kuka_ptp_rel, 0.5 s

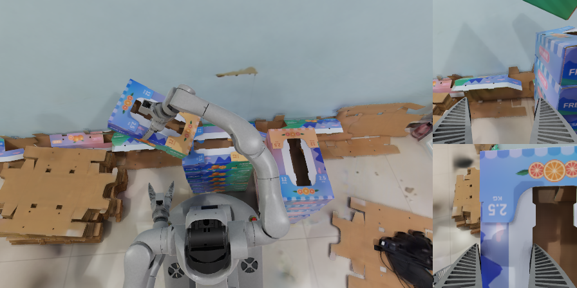R joints 68 3 -85 -58 90 -70 25, 520 262 794, 19 54 -82, 95 -30 3, 92. L joints 120 13 2 -156 -3 20 18, 356 256 491, 92 11 -38, 6 -99 -13, 118. Camera -142 -30 1746, 50 -2 -86, -7 -100 -1

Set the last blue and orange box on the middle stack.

R: PTP_REL {A1 5.13, A2 -4.81, A3 -8.56, A4 -6.20, A5 -4.60, A6 1.69, A7 13.32}
R: GRIP(85.1)
L: PTP_REL {A1 1.66, A2 -0.05, A3 -2.09, A4 -1.00, A5 -2.17, A6 -1.19, A7 -1.97}
L: GRIP(120.0)
